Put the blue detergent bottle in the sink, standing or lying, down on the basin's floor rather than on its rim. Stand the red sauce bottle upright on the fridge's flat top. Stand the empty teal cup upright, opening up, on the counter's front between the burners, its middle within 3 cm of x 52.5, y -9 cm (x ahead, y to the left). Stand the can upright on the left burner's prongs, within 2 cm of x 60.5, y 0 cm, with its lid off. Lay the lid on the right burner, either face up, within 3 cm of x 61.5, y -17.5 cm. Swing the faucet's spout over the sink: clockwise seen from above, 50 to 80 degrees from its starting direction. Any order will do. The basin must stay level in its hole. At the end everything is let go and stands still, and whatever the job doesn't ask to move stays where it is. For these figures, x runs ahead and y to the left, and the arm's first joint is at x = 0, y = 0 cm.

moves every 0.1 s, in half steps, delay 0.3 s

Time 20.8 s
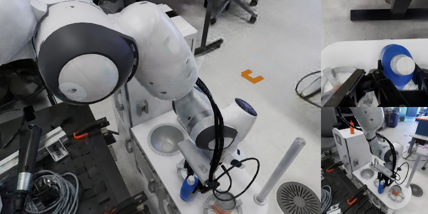C548 R525697339467593482455501589043e468548327

R427346604502568508490
R416390636502570508490
R411428654500570508490
R410456660500570508490
R418472660500570506490
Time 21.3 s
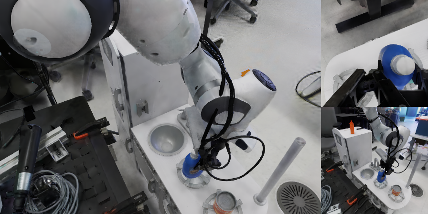C548 R525672351464593497491500600043e464531326

R429480653499568504490
R435484645499566504490
R444498626501560504490
R452514609501556502490
R464544570501550502490
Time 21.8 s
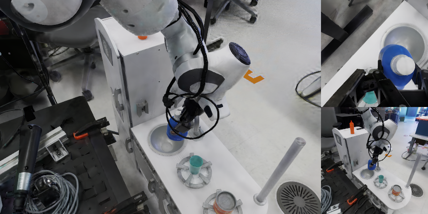C548 R513668383464592513534500594043e459527334

R474570541499546502490
R483604513499534502490
R490630501501522502490
R496638501501512502490
R502640506502506501490
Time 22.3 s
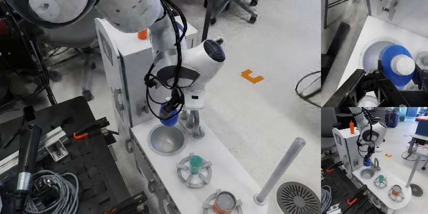C548 R507676401471592524563500578043e456532341

R505624511
R508608514
R511584516506502500490
R511566518506500500490
R511546516506500500490
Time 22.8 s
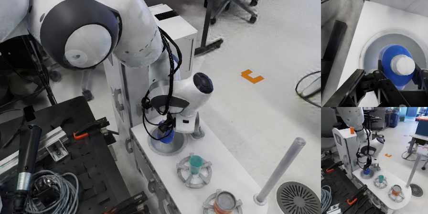C548 R504701399472593524568502573043e460550343

R511532516
R508520514
R506514513
R503506512
R496502509
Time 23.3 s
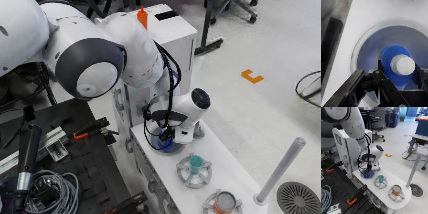C548 R505715399472593525570501572043e460564343

R490500507
R488500508
R488500508
R488500508
R488500508
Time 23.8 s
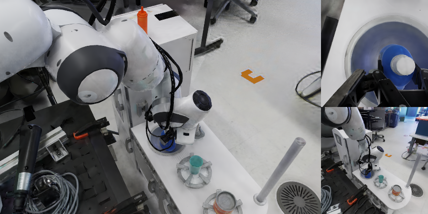C548 R507716400473593526570500571043e460566343

R488500508
R490500507
R490500507
R490500507
R488500508
R490500507
R490498507503496503529
R490498507503496503529
R491496505501496502529
R498494499500498500521
R503474497503484497513
R507456496507470496500
R507426494512444492500
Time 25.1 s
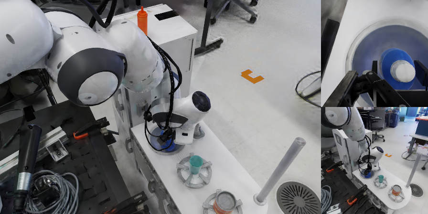C548 R505717401471592527569500572064e460567343

R506400492516426491500
R506380486518412491500
R500370479520406490500
R496370472520404488500
R491372469518402489500
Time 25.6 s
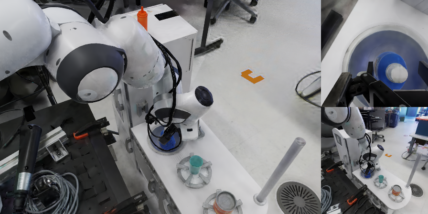C548 R505711403468591526547491588072e460564343

R489374468518402489500
R489374468518402489500
R500376469517402487500
R512380468519400486500
R531390470519400486484
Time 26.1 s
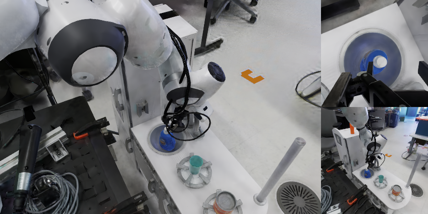C548 R507693404462590519490475596072e462552340

R546400472519402486484
R567420479519402486487
R583438485518402484500
R597460491518402484500
R605480497518402484500
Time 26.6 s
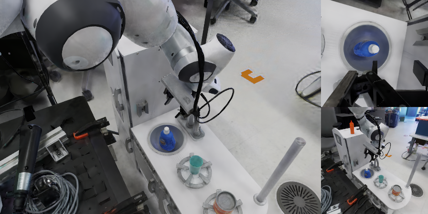C548 R511675404461591509435466568058e462544338

R608504501518404484500
R609520504518408484500
R586542503513434488500
R565560502507458490500
R554556508504480486500
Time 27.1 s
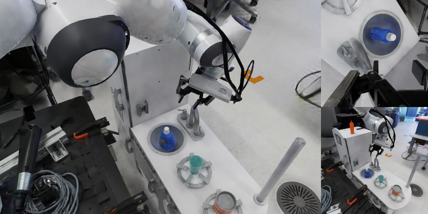C548 R525669404465594499407465513056e463552338

R549550511505490482500
R535532505500494485500
R525518499497496488500
R524500497495496491460
R524490495495496491460
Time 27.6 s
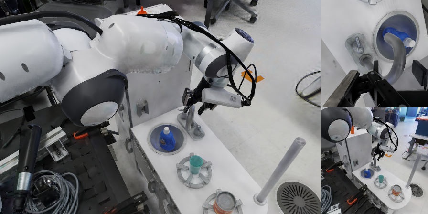C548 R530681404466594498406466490056e460576340

R523486493494496493460
R521484494494496493460
R521486494494496493466
R517488495495496495476
R513490494495496495479
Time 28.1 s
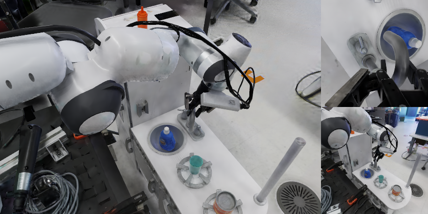C548 R530684405468595499406468490029e458582340

R511490495497498497479
R511490495498500499479
R509490495
R509490495
R509490495
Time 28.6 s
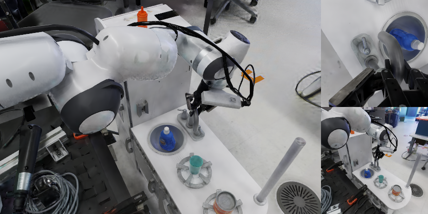C548 R532683404470595497405470488021e458582340

R509490495
R509490495
R509490495
R509490495
R509490495
R509490495
R499490496500528500490
R491490496500552500490
R477490500500582500490e551314473
R466490503502606499490e547296468
R462490511503622497490e535304469
R457490516505628495490
R460490522504626493490
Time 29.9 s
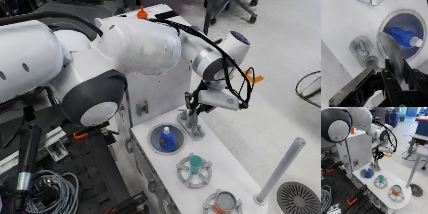C548 R530683404469595499405469503021e460574340

R466490526502622491490
R473490522502606491490
R479490521500592494490
R487488512500564494490
R491488505501542496490
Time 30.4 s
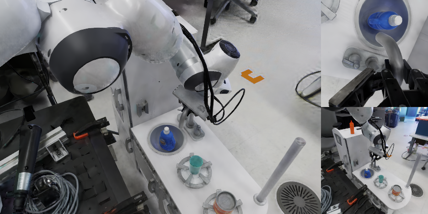C548 R524683408475595519429469563021e464552337

R493488498501526496490
R495488495501518498490
R495488495501514498490
R494488493501514498490
R496490493502512499490
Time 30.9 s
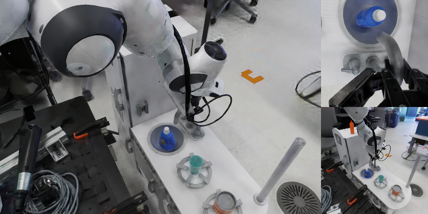C548 R522683411483596524448471580021e462546339

R496490493502510499490
R495490491500506500490
R495490491
R495490491
R495490491
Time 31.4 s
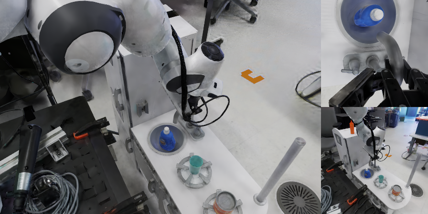C548 R522683411485596525451471582021e462545339

R495490491
R495488491500504500540
R495488491500504500540
R495486491501504502540
R474500495500500506540
R458506499496498507535
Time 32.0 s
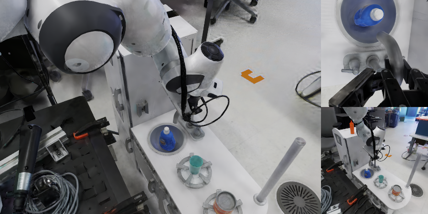C548 R524682411487596526451471583026e462544339

R452506501494498508526
R451476503490498507517
R451448501483498507509
R453440486481498507500
R454442471479498506500
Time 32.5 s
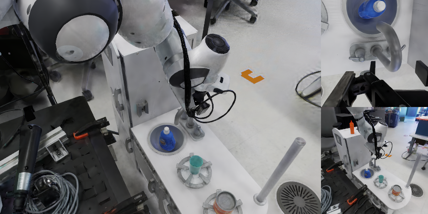C548 R527675409490596526454472584070e461538338

R464482431477498507500
R473520396474496505500
R481558360471496506500
R488580341468498505500
R489594345466498505500
